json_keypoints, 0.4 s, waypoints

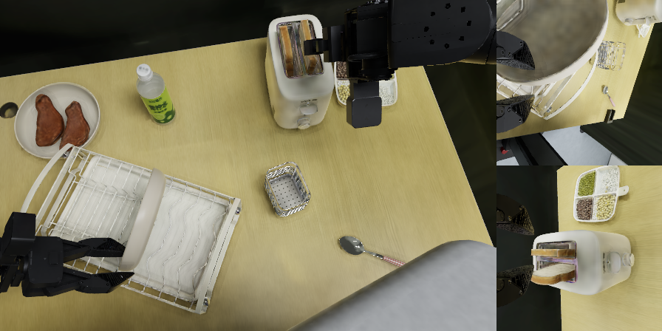R 596 -159 269, 57 -2 -82, 4 100 0, 43. L 256 284 183, -8 -78 -62, -96 -11 26, 34. Camera 171 73 884, 32 -6 -95, -18 -98 0
{"right": {"points": [527.1, -156.1, 367.4, 594.3, -190.3, 268.8, 596.8, -127.1, 268.9]}, "left": {"points": [265.6, 377.8, 257.4, 230.0, 280.9, 190.4, 282.3, 286.8, 176.3]}}

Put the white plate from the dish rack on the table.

{"right": {"points": [527.0, -156.1, 367.4, 594.3, -190.5, 268.8, 596.8, -126.8, 268.9]}, "left": {"points": [264.8, 373.5, 255.0, 245.8, 278.5, 183.5, 265.0, 280.6, 178.3]}}
